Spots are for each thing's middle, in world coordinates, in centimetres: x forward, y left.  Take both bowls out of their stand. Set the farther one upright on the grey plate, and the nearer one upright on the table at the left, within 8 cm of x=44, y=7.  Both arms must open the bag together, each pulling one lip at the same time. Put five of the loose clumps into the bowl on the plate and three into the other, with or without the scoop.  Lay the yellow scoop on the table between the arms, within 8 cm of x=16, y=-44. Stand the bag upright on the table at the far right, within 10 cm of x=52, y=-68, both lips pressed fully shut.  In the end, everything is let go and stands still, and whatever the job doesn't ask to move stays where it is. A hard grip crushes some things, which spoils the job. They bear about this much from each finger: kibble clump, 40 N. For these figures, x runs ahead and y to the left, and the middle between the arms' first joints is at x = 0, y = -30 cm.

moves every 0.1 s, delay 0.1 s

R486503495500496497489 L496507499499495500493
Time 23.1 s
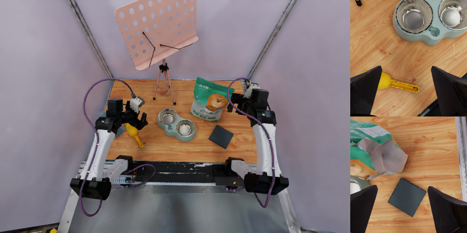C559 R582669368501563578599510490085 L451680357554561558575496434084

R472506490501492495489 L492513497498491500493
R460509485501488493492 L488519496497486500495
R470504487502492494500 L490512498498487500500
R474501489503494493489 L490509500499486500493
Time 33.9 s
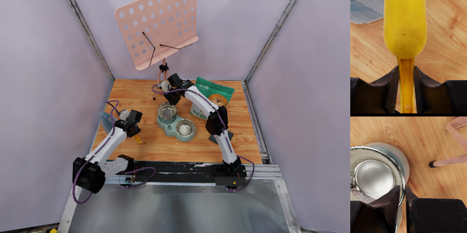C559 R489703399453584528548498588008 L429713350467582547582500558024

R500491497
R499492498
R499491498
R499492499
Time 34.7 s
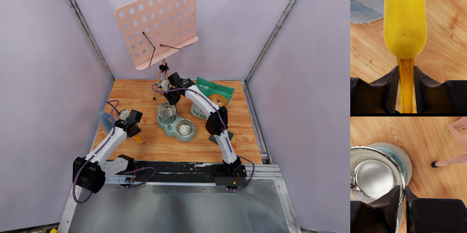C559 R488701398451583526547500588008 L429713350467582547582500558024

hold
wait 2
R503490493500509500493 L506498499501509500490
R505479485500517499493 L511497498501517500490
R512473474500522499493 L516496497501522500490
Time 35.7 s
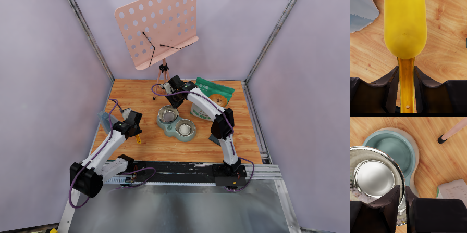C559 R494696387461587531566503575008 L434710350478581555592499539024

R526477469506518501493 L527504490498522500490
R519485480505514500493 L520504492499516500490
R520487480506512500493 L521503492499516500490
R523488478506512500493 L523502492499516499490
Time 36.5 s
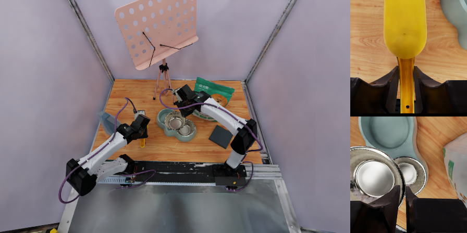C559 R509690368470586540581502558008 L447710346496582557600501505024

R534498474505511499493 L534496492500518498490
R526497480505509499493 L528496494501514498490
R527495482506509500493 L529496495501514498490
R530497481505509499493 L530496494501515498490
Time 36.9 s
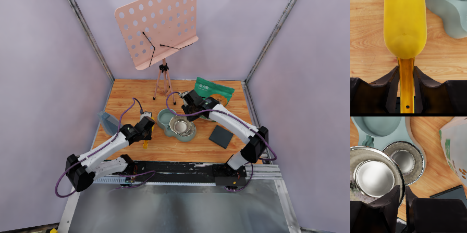C559 R517689361473586543586502551008 L454709344504582557600501491024

R538503476504510498493 L536495492501518498490
R530501482504508498493 L529495494501514498490
R533501483504508498493 L530495494501514498490
R537504483503509497493 L532496493500515498490
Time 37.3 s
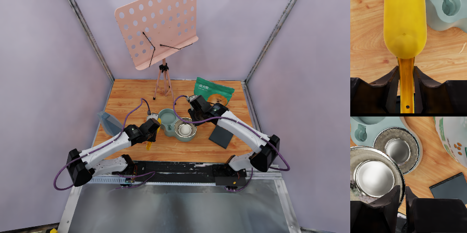C559 R525689354474585546589502545008 L462708341512582556597502476024

R545510479502510496493 L538495491500518498490
R537507484502508496493 L530496493500514497490
R539506486503509496493 L530496493501515497490
R540509486502510496493 L531496492501516497490
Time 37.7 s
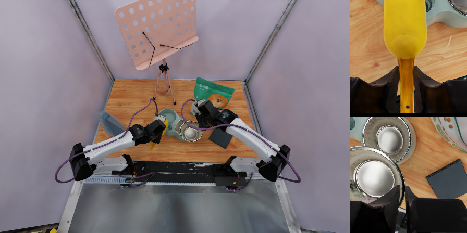C559 R534690348476584548592503540008 L471708339520582553593502463024

R548515483501511495493 L537496489500519498490
R540511487501509495493 L531496492500515497490
R540510488502508495493 L530496492500515497490
R541512488501508495493 L530497491500516497490
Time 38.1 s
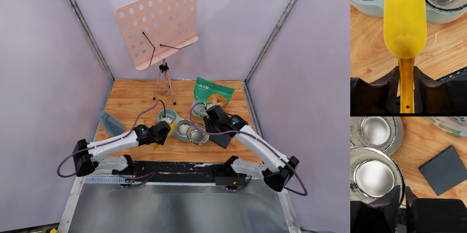C559 R544692344480584550595503532008 L478707337527583550587502450024

R549518485500509494493 L535497489500520497490
R539514487500506495493 L529497491500516497490
R537514488500505495493 L529497491500516497490
R537516490499504495493 L530497490500517497490
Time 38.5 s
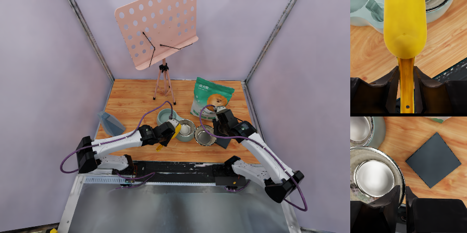C559 R556694341486583553598502521008 L485707335533583545579502438024

R545521489498506495493 L535498489500520497490
R535517490499503495493 L528499490500516497490
R533517492499502495493 L528499491500517496490
R533519496498501496493 L529499490500518496490
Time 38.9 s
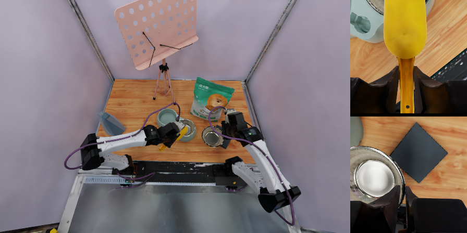C559 R568697339493583555599501511008 L492708333539583540569502428024

R541523498497504496493 L533500489500521496490
R532518499499502496493 L528500490500517496490
R525518507501500497493 L528501490500517496490
R523520516502501497493 L529502490500518496490
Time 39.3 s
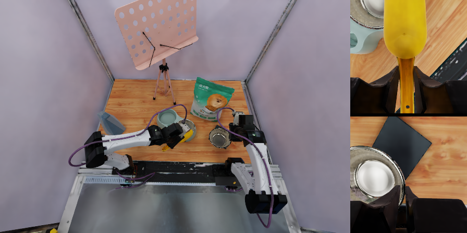C559 R579702337500586552600500500008 L498709331544583533558502419024

R531525522501506497493 L534504490500521496490
R527532526501509496493 L537508489499523496490
R518538529501509497493 L537510489499524496490
R512541530503511496493 L538510489499524495490
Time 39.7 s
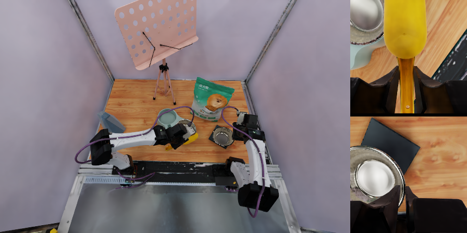C559 R587710341505586550600500491008 L505713330548584526545502411024

R510527524504509496493 L541515489500525495490
R508512519506507495493 L544518489500526494490
R507501513506504495493 L542518490500524494490
R506501507504503496493 L536518490499522494490
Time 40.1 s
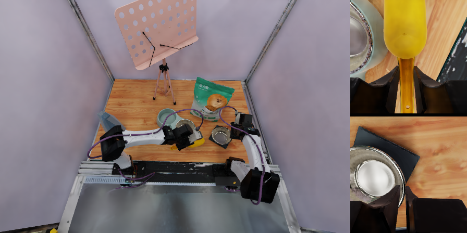C559 R588718347508587549599500484008 L513720329551585515526501404024

R504503503502502496493 L530514491499519494490
R504504501501501497493 L526511492499516493490
R503503500501501497493 L523509492499514494490
R502502500 L519506492499511494490
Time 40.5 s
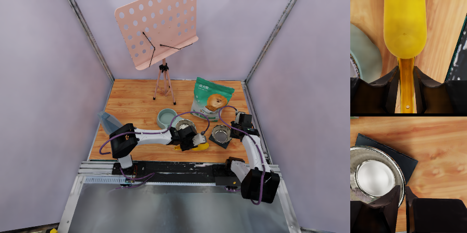C559 R589718348510585551598499483008 L519726329552585508513501401024

R502500499 L517504493499510494490
R501501499 L516503493499509495490
R501501498 L515504493499508495490
R501501498 L514505493498508496490
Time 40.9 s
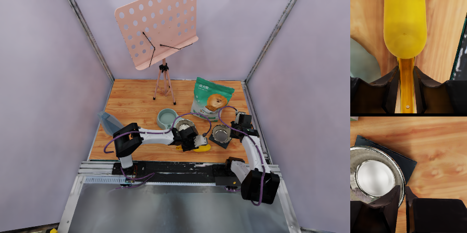C559 R589718348511584553598498482008 L522729329554584504506501400024

R501501498 L513504492498508496490
R501501498 L512502492498507496490
R501501498 L510499492498506496490
R501501498 L507499492498505497490
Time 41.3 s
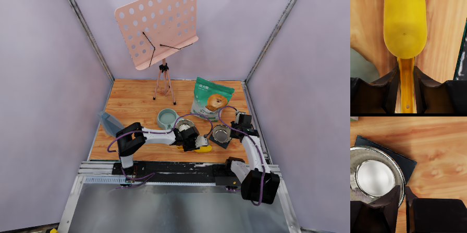C559 R589718348511584553598498482008 L524731329555584503502501400024

R501501498 L506499492498504497490
R500501498 L506499492498504497490
R500501498 L506499492498503497490
R500501498 L505499493498503497490
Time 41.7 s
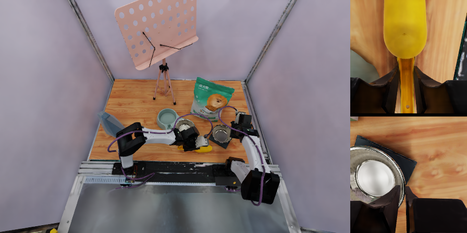C559 R589718348511584553598498482008 L525731328556583502501501400024

R500501498 L504499494498502498490
R500501499 L502500496
L500501497
L499502499
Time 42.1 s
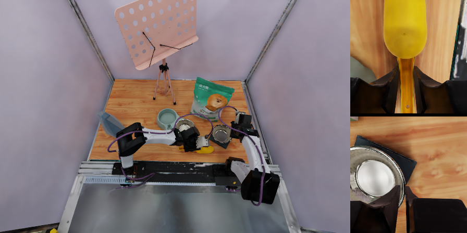C559 R589718348512584553598498482008 L526731327558582499499500400024

L498502500
L498502500
L498502500
L498502500
L498502500
L498502500
L498501500
L498501500
L498501500
L498501500
L498501500
L498501500
L498501500
L498501500
R500501499499499500523 L498501500500500501525
R500501499499499500523 L498501500500500501525
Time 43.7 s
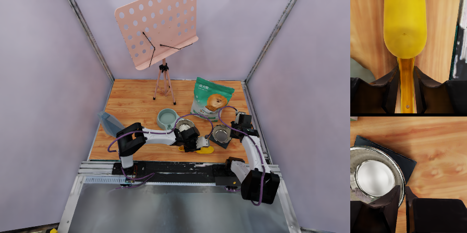C559 R589719348512584552598498482009 L526731327558582499499499400024

R500500500500499500520 L498501500500500501522
R498497503 L498501500
R498496505503499501500 L498501500
R498496505503499501500 L498501500
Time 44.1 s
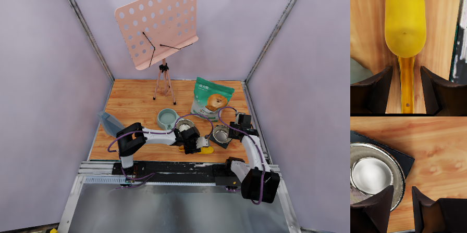C559 R590720347513586549598496481030 L526731327558582499499499400047

R498496505503499501500 L498501500
R498496505503499501500
R498496504503499501500
R498478504504497501500 L499482500
R497459504505495502500 L500462500
R494447504508488504500 L499446503503494495500
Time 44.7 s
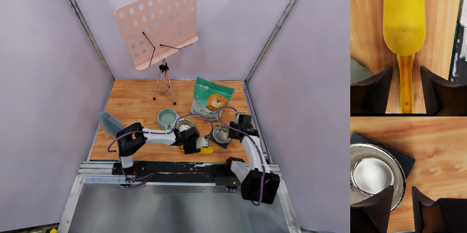C559 R590719347513585551598496482030 L525731326557582498499499400047

R491444504511483506500 L502430508507489488500
R485448499510479508507 L498428511509483483500
R477450496509475509507 L492435513509480482500
R473449499508475509509 L487455513507479485500
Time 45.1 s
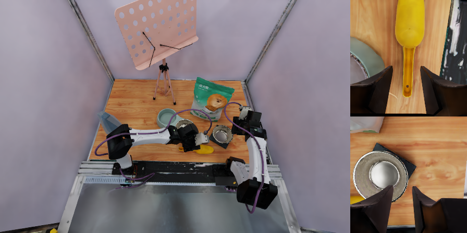C559 R588701350502578563600501496034 L524715327562578506506503400047

R472450500508476508505 L487468514507480487500
R473453499507478508500 L492471514507481486500
R473456500506480508500 L495471514507482485500
R475457501506482508500 L496469515507483484500
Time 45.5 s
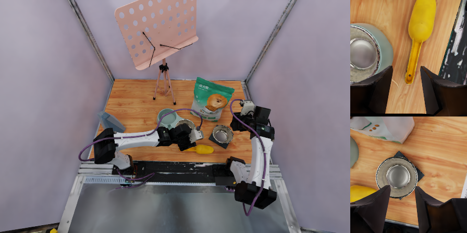C559 R582687351486571569599505515041 L518708329565573519521507403047

R474457502506482508500 L497467515508483483500
R479466501504486507500 L500471513507486486500
R479466502504486507507 L499472513507486486500
R478465504504486507507 L498472513507486485500
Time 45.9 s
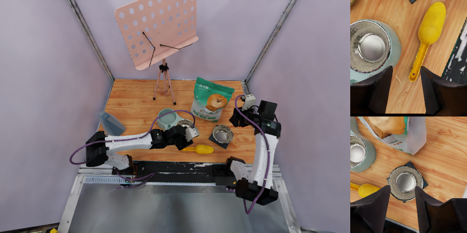C559 R577673353471564571594508532042 L514703332568565533536510407047

R476458506505484507505 L494473514507484485500
R480464505504487506500 L496473512506487486500
R478465506504486506505 L496470514506486485496
R477465506504485507505 L494471515507485484500
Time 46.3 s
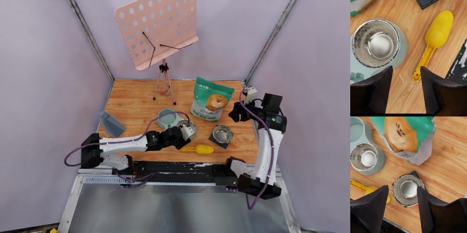C559 R573662355461558572590508543048 L512700334569558543546511412047

R475459509505483507500 L491471515507484484500
R479466508505486506500 L493472513506487486500
R478468510505485507505 L493469514507486485500
R477469512504484507505 L490469515507485484500
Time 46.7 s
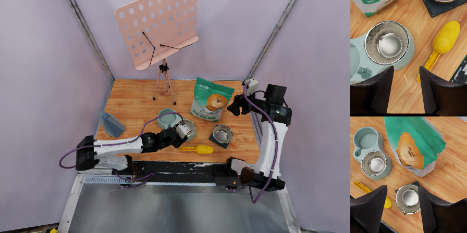C559 R568651359451552570584508554053 L508696336568551553556511418044

R476462517506482507500 L485469516507483484500
R480471513504485506500 L489472514506486486500
R479475515504485507505 L487468515507486485500
R478476518504484507505 L484469516507485485500
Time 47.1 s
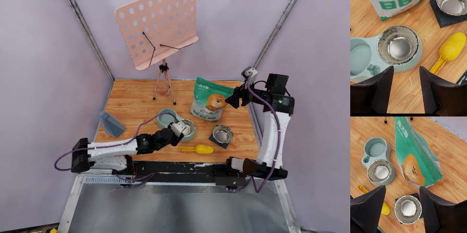C559 R564642365440546566576507564057 L504691339565542563565510425044

R476471525506482507500 L479468517507484484500
R475477532507481507500 L477464519508482483500
R475484534507481508500 L475463521508482483500
R475487534507481507500 L475465521507482484500
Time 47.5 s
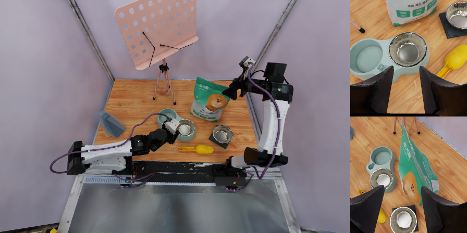C559 R558635374429539559566506575061 L498685342562532572574507433044

R480487527507485506500 L480471518506485487500
R482490523507486505500 L487478514504489489500
R483495516507488505500 L492486510503492492500
R483497514507488505500 L495490508502494494500
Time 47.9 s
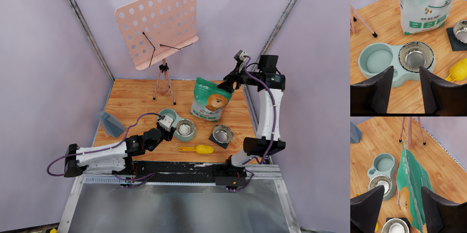C559 R554635384421534551556505583061 L494680345557525578580504440044

R485498514506489505500 L496489507501495494500
R487502513504490504500 L497488507501495493500
R489506513501492504500 L497488507501495493500
R490506511501493504500 L498488506502496494500
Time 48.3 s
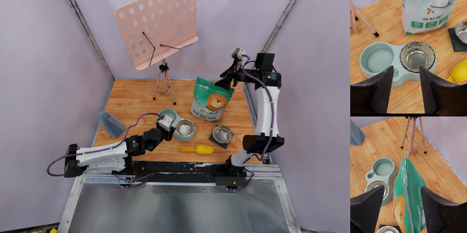C559 R550634387417529547549501587061 L493680346556524580581504442044

R490504509501493504500 L499490504502497496500
R490504508501493503500 L500494502501499497500
R491506508500493503500 L500497501
R492506506499494503500
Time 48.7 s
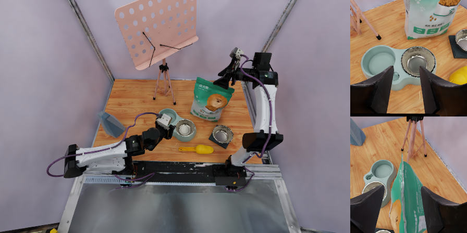C559 R549635390415527545546499589061 L493677347554520582583501445044

R494503504499495503500
R495500501500496503500
R495500500499496502500
R495500500499496502500
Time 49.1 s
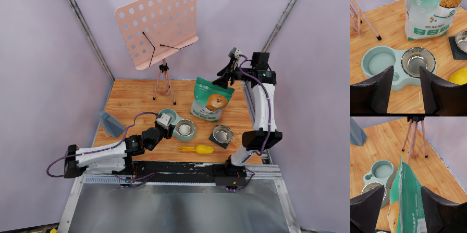C559 R548636391414527543545499589061 L492677347554520582584500445044

R495501500499497502500
R496501499498497502500
R498499498
R499499499
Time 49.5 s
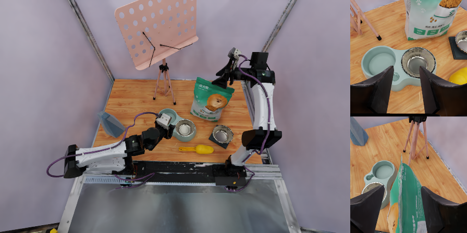C559 R547636392413526541542500591061 L492677347554520582584500445044

hold
hold
hold
hold
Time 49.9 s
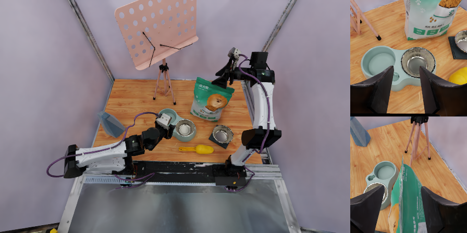C559 R547636391412525540541501591061 L493677347554520582583500445044

hold
hold
hold
R502514497501498500500
R503525495501496500500
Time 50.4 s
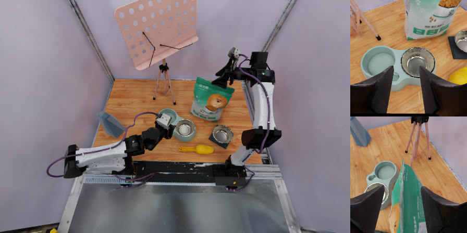C559 R547636391412525540541502591061 L493677347554520582583500445044

R504530494500495500500
R503521495502497500500
R503508495505498500500
R503503495505499500500
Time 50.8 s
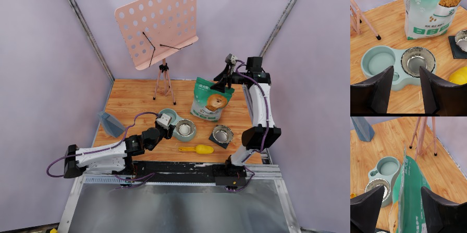C559 R546646391410527535537505593061 L493677347554520582583500445044

R503497496505500500500
R503497496504501500460
R503497496503501500460
R503498496503501500460
